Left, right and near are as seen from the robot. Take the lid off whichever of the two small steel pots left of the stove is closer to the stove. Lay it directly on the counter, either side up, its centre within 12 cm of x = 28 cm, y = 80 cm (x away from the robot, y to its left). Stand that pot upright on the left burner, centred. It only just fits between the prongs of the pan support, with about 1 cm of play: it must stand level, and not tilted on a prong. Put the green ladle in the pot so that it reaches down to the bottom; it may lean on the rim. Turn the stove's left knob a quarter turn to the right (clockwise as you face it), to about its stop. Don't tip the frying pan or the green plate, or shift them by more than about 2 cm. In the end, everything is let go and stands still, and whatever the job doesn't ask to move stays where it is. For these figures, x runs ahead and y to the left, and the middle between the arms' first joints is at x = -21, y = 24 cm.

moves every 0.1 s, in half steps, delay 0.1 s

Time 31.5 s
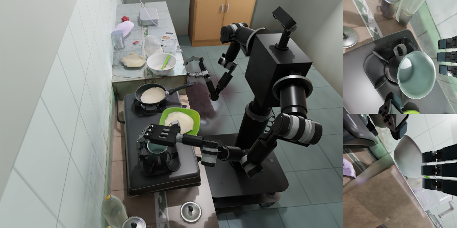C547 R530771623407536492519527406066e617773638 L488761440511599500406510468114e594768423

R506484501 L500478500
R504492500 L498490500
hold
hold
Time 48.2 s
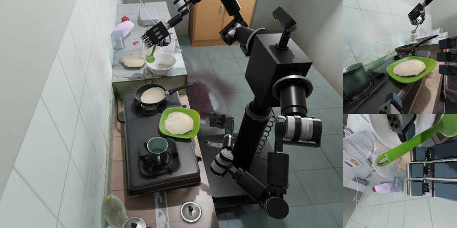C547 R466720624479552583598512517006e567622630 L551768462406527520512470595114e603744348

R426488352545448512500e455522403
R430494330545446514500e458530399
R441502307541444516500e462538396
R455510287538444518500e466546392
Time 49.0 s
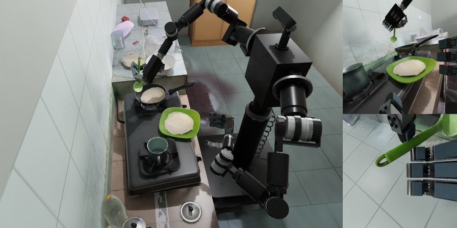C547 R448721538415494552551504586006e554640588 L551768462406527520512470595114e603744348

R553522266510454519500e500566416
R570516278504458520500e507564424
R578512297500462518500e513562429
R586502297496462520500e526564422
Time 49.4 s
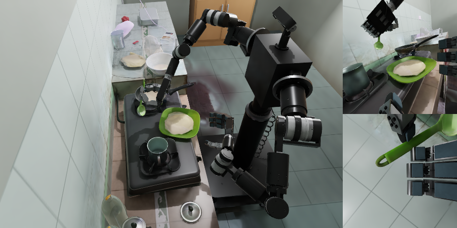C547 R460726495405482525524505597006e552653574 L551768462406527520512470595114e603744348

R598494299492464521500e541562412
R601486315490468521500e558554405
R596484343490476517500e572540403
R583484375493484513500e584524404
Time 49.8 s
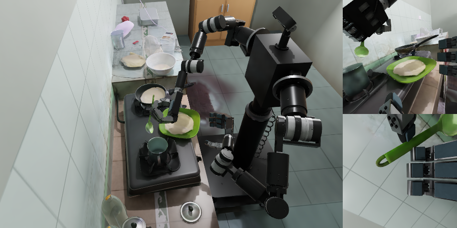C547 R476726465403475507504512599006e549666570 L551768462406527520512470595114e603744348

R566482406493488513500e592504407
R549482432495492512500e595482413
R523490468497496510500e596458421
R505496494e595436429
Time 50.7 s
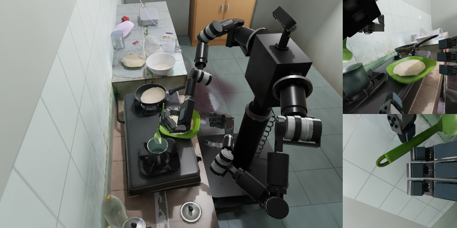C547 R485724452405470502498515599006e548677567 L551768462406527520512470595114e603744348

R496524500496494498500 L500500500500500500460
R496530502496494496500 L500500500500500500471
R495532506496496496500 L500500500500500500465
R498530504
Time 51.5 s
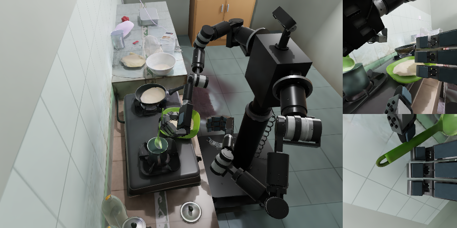C547 R484735452404471498493518598006e544687570 L551768462406527520512470595040e603744348

R500518500
R500518500
R500524500e498532504
R502528500e498536504
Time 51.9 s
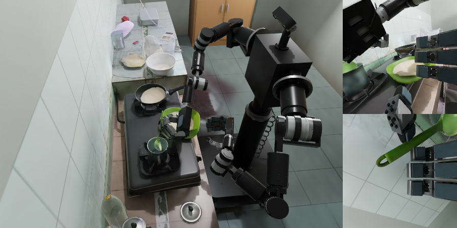C547 R484739452404471499493518598006e544691569 L551768462406527520512470595040e603744348

R500528502
R500524500
R498520500
R500514500
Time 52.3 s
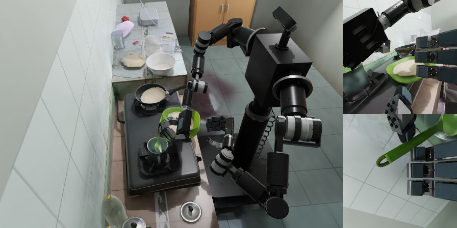C547 R484744452404471499493518598006e544697569 L551768462406527520512470595040e603744348

R502514500
R500514500e500524504
R500514500e500526504
R500514502
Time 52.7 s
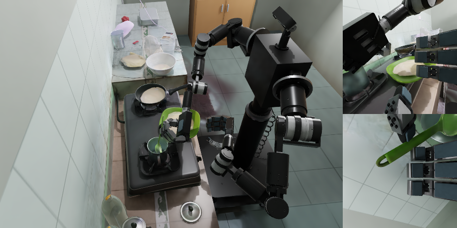C547 R484746451404471499493519598006e544700569 L551768462406527520512470595040e603744348

R500510502
R500508500
R500508500
R500508500
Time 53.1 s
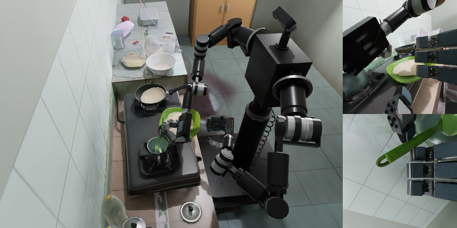C547 R484749452404471499493518598006e544702569 L551768462406527520512470595040e603744348

R500508500e502520504
R500508500e502520504
R498506500
R500506500
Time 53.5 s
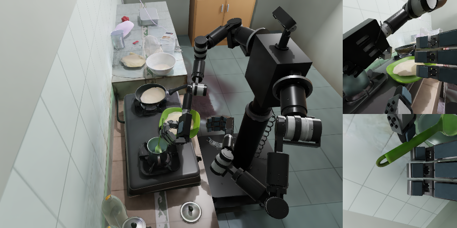C547 R484750452404471499493518598006e545705570 L551768462406527520512470595040e603744348

R500504500
R500504500
R500506502
R500506500
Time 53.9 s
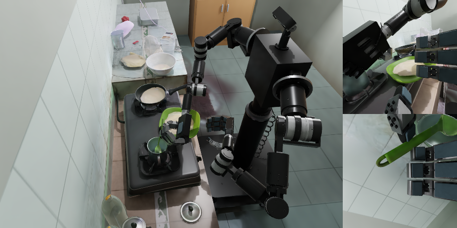C547 R484751452404471499493518598006e545706569 L551768462406527520512470595040e603744348

R500504500e502518502
R500504500e502520504
R500504500
R500508502
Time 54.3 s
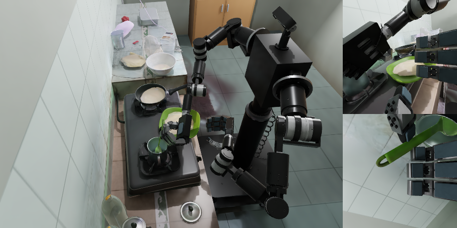C547 R484752451404471499493518598006e545708570 L551768462406527520512470595040e603744348

R500506500
R500502500500500500540
R500500500500500500540
R500500500500500500511
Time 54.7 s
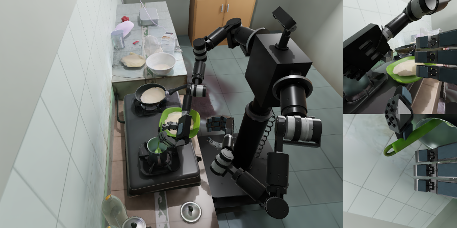C547 R484753452404471499493518598046e545709570 L551768462406527520512470595040e603744348

hold
hold
hold
hold
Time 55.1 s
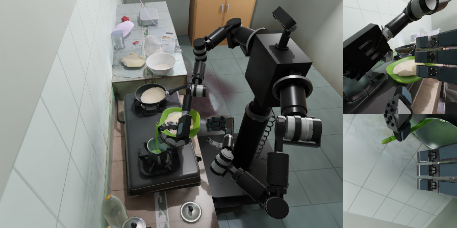C547 R484753452404471499493518598046e545709570 L551768462406527520512470595040e603744348

hold
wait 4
R502500500e498500502
R510496501502498498500e493496505
R518490500504496498500e489492511
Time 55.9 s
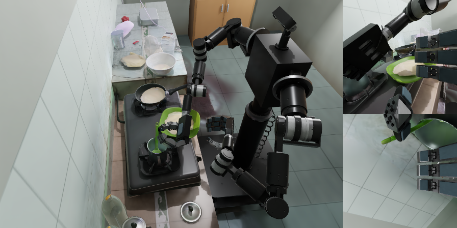C547 R485753452404472498493518598046e545708571 L551768462406527520512470595040e603744348

R524484502504494498500e484490517
R527478507504494498500e480488522
R531474513506496499500e479486526
R532466517506498503500e477484528
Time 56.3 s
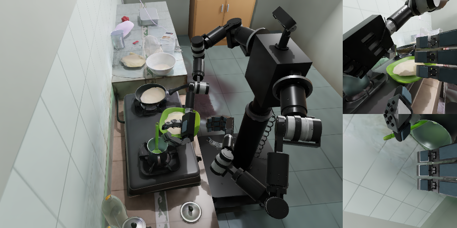C547 R492749453404474493489514598046e541706575 L551768462406527520512470595040e603744348

R532460523e477482530
R529456527e477480532
R527452531502502504500e479480532
R527450533498504504500e481482530
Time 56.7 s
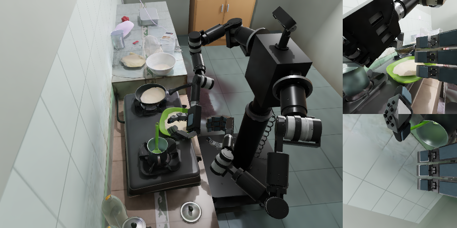C547 R499741458404474493490512599046e536702581 L551768462406527520512470595040e603744348

R525450533496504504500e483484530
R523452530493504505500e485484527
R520460526494504503500e488486523
R514468519496502504500e492490517
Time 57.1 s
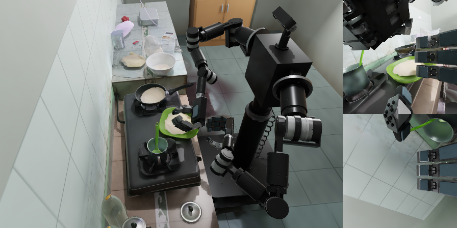C547 R505731465404472497492516598045e533699586 L551768462406527520512470595040e603744348

R507484513e495494512
R502492504e497498506
hold
hold
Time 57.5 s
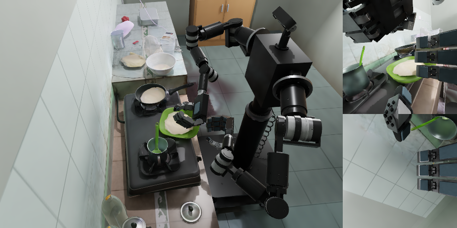C547 R505728466404471498493517598046e533698588 L551768462406527520512470595040e603744348

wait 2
L498504502e502504502
L494516501498498504500e508510505
L488530501495494510500e517516508
L486544501492492515500e525524512
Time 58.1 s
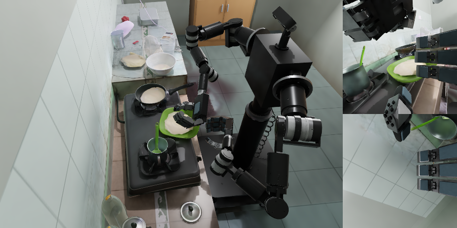C547 R506728466404471498493517598046e533698588 L550771462405524518511473596040e604746349

L482556498490492519500e532530517
L480566494488490521500e538532520
L483572492484488523500e546534523
L487574491482490524500e550534525
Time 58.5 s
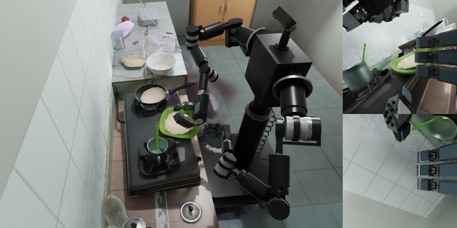C547 R506728466404471498493517598046e533698588 L546785461401510510508483598040e612752353

L491572487481490526500e558532526
L496572483479490526500e562528526
L502568482478492524500e562526528
L508562481478494522500e562520528
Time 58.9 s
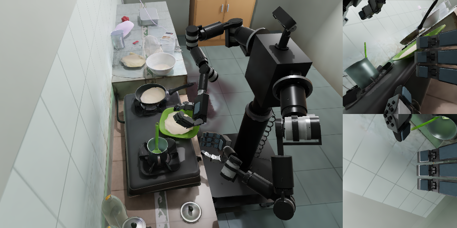C547 R506728466404471498493517598046e533698588 L545800458400491504504500600040e624759359

L512554481478496522500e560516524
L514548479478498520500e554512523
L516540483480498516500e548508521
L515532485485498513500e538506518
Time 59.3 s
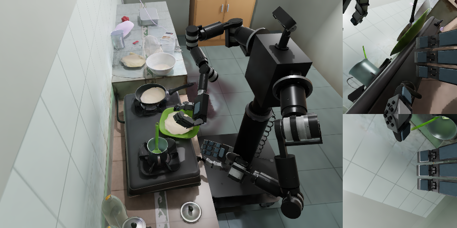C547 R506728466404471498493517598046e533698588 L547810454403476504500516599040e635761364

L511522491489500509500e529502513
L507514495493500505500e515502508
L502504498e506500503
hold
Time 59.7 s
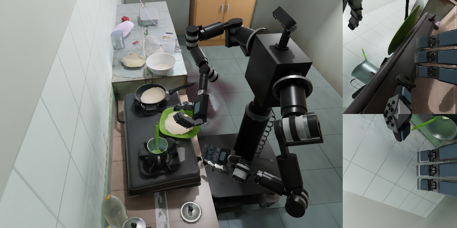C547 R506728466404471498493517598046e533698588 L549813453404472505499521598040e640762366

hold
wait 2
L496500504
L491500509
L489498511
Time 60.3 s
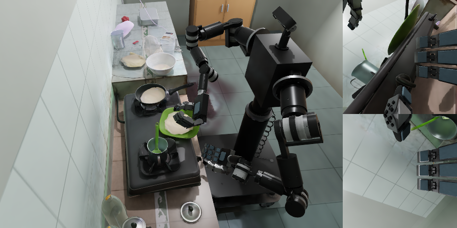C547 R506728466404471498493517598046e533698588 L547813453404472505499521598040e640763367

L491498509
L490498503
L490500499
L490500499
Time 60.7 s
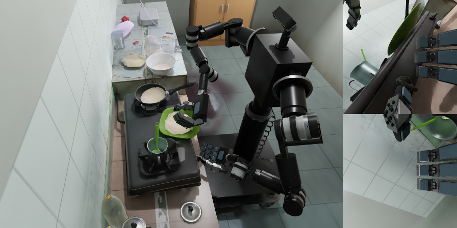C547 R506728466404471498493517598046e533698588 L545813454404472505499521598040e638764368

L490500499
L492500499
L492500499
L494500499
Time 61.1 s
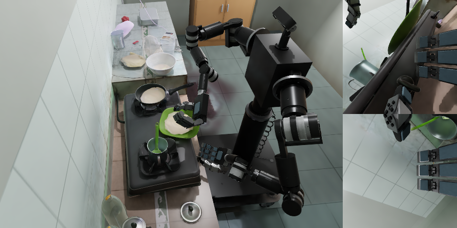C547 R506728466404471498493517598046e533698588 L544813454404472504498521598040e637764369

L494500499
L494500499500500500484
L496498500500500500484
L496500500
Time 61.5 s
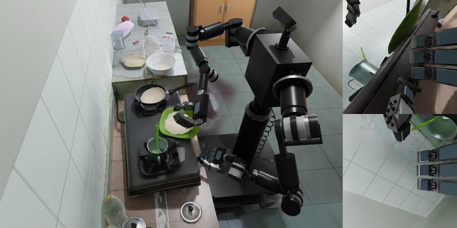C547 R506728466404471498493517598046e533698588 L543813454404472504498521598025e636764369

L494500499
L494498499
L496500500
L496500500500500500491
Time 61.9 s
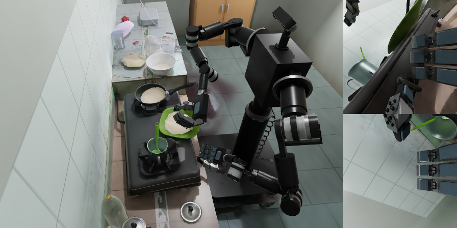C547 R506728466404471498493517598046e533698588 L542813454404473505499521598024e635765369

L494498499500500500491
L494498501
L496498502
L496498502500502502494
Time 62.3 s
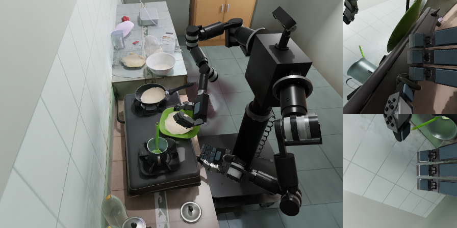C547 R506728466404471498493517598046e533698588 L542814453404474504499521598015e635764368

L494498501500502502493
L494496501e491498493
L498496502
L500500500500500500500
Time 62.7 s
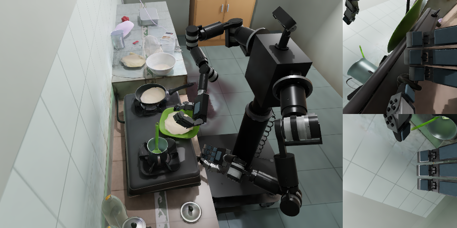C547 R506728466404471498493517598046e533698588 L543813453403475505499521598005e635764368

L500500500
hold
hold
hold
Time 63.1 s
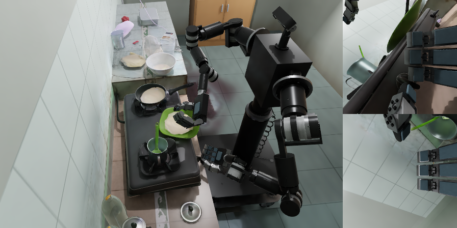C547 R506728466404471498493517598046e533698588 L543813453403475505499521598005e635764368

hold
L500498502500500502522
L501496506499502506522
L500496504
L496498502500500502495
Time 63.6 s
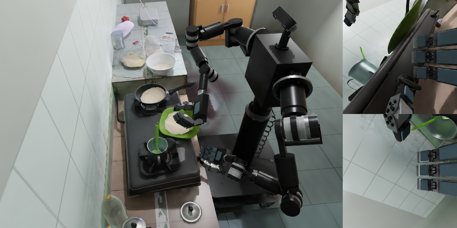C547 R506728466404471498493517598046e533698588 L543813453404473505499522598026e635764368

L496500500
L496500500500500500491
L496500500500500500491
L496500500
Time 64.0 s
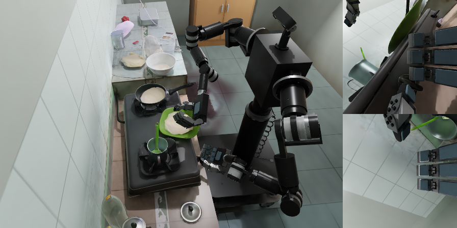C547 R506728466404471498493517598046e533698588 L542813453404472505499522598014e635764368

hold
L496498502500500500495
L496498502500500500494
L496498500
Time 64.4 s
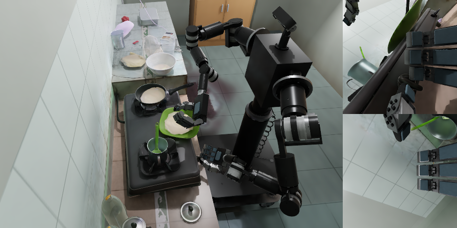C547 R506728466404471498493517598046e533698588 L542813453404473505499522598005e635764368

hold
hold
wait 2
L500498500484500498500
L500500500466500497500
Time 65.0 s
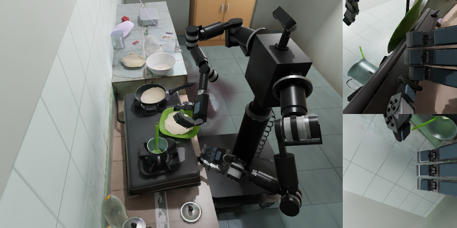C547 R506728466404471498493517598046e533698588 L542813453404474506499526597005e633765371

L498500500462502496500
L496498500460502496500
L496498500460500496500
L498498500462498496500
